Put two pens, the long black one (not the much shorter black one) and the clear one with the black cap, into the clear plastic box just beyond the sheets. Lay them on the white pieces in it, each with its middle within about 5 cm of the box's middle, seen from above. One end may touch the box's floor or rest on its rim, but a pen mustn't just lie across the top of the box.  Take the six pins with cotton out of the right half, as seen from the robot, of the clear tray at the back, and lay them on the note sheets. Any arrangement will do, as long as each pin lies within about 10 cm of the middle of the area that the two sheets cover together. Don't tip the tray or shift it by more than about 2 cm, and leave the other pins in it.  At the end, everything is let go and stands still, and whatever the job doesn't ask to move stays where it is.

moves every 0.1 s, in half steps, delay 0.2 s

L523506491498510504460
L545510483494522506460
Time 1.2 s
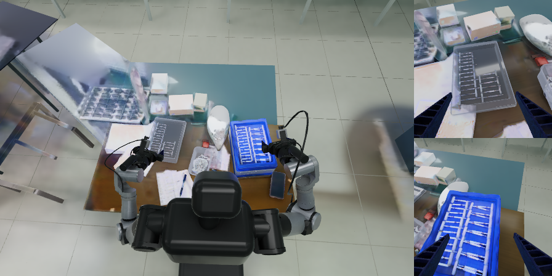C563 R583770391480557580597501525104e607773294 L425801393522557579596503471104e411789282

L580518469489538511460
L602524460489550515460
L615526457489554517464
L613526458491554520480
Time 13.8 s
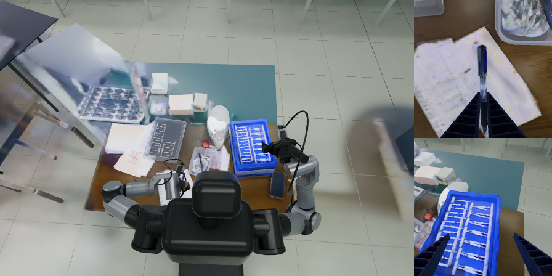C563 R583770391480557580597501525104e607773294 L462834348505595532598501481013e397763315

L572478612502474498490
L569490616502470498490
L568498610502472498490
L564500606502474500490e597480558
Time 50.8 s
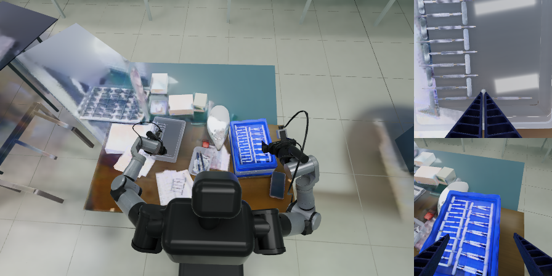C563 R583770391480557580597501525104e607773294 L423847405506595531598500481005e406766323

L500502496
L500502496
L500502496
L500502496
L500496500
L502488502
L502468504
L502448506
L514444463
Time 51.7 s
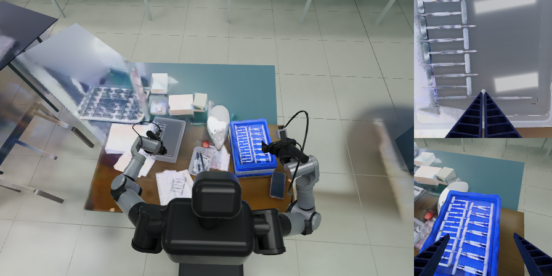C563 R583770391480557580597501525104e607773294 L424846404506595529598500481005e406766323

L529448416
L539472378
L546484370504502500495
L548494363
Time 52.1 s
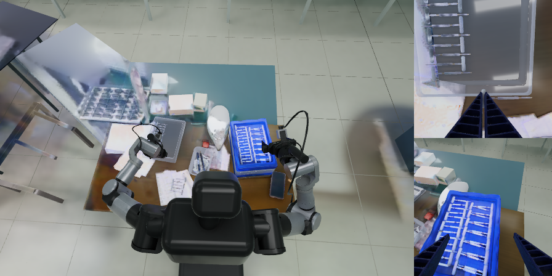C563 R583770391480557580597501525104e607773294 L427837392505595530599500483005e398764315

L548496365e473512418
L546502364e483516419
L548508365500500498495
L541528378
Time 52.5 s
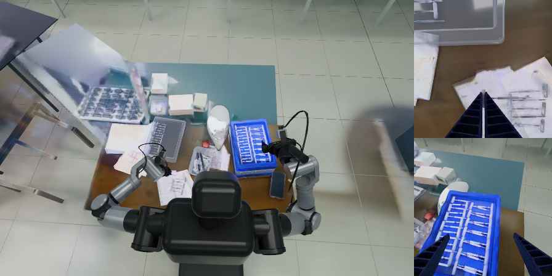C563 R583770391480557580597501525104e607773294 L436836364505595531599500483005e390765298

L536546390
L526548433
L514542473
L500522498
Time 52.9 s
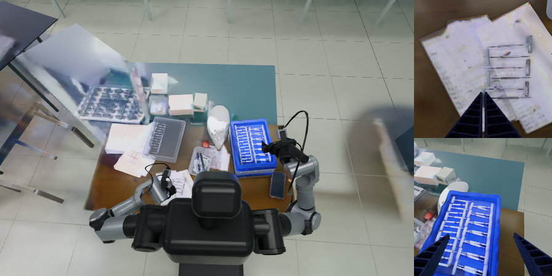C563 R583770391480557580597501525104e607773294 L442842343504595532599501484005e389768284

L498506498
hold
hold
L500496502500500500515
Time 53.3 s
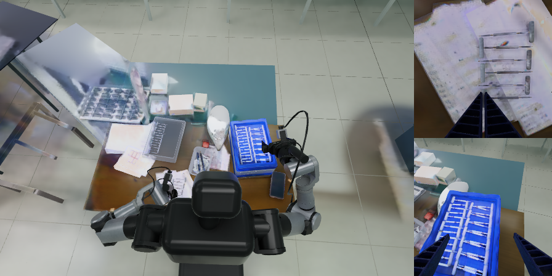C563 R583770391480557580597501525104e607773294 L444847339506595530599500483005e390770281

L500492502500500500515
L500468504502500502511
L500446504
L506416534506498498540
L507392560510494499540
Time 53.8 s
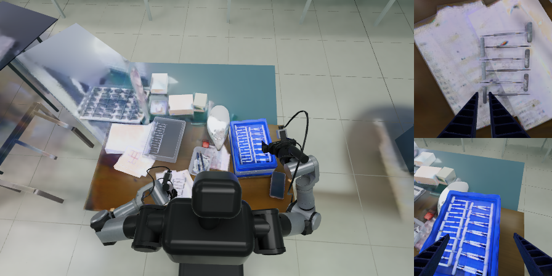C563 R583770391480557580597501525104e607773294 L444843339505595530599500483019e389769283

L500402596518490497526
L493422616522488497507
L461448616522484499500
L439464615524482497500
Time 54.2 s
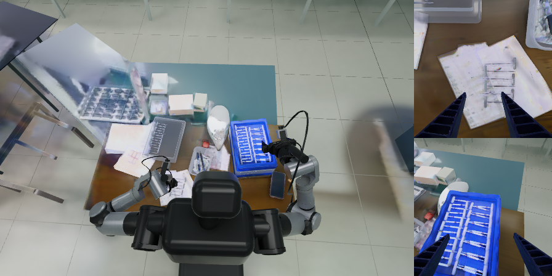C563 R583770391480557580597501525104e607773294 L445826349505593536599500487058e389766291

L411482593522482499500
L398492572520484501500
L415498541512488503500
L443498521508492500500
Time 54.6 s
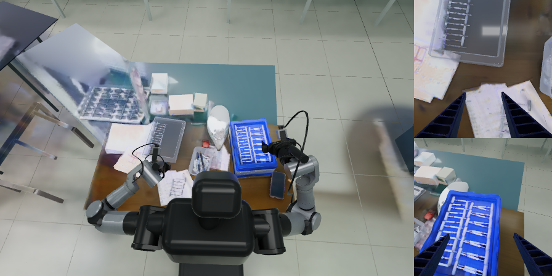C563 R583770391480557580597501525104e607773294 L431818374501585553600499500059e387763293

L473500508
L490500501
hold
hold
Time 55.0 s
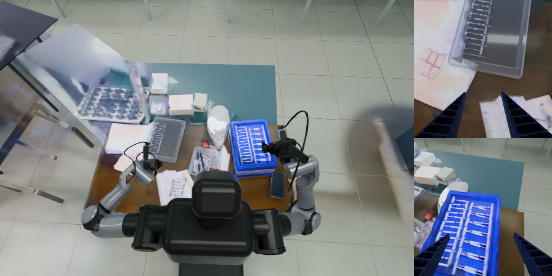C563 R583770391480557580597501525104e607773294 L421818378498582557600500504059e385760288

hold
hold
hold
hold
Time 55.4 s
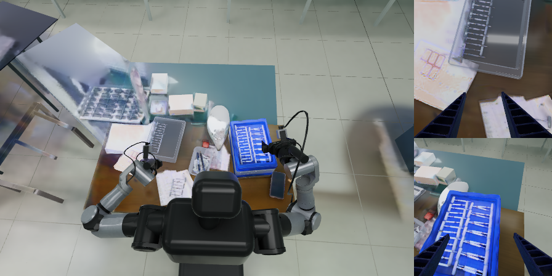C563 R583770391480557580597501525104e607773294 L421818378498582558600500504059e385760288

hold
hold
hold
hold
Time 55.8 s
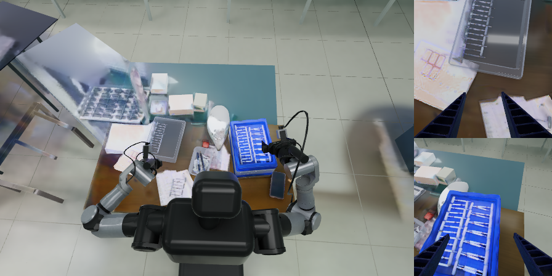C563 R583770391480557580597501525104e607773294 L421818379498582558600500504059e384760288

hold
hold
hold
hold
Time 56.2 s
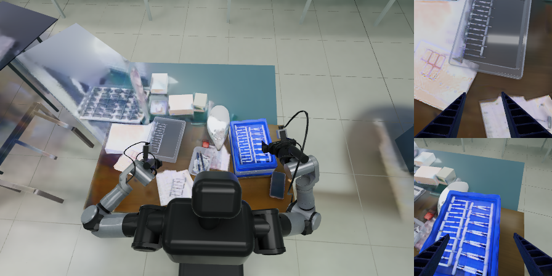C563 R583770391480557580597501525104e607773294 L421818379498582558600500504059e384760288

done
